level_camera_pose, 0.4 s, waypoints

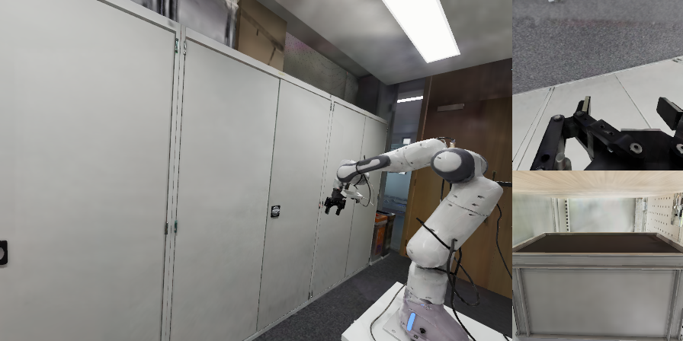R 493 318 1099, -15 99 5, -91 -12 -41, 88. Camera 854, 1 8 100, 100 -9 0
R623579525485599505409488459088

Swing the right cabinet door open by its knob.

R616584531480598504415485449078
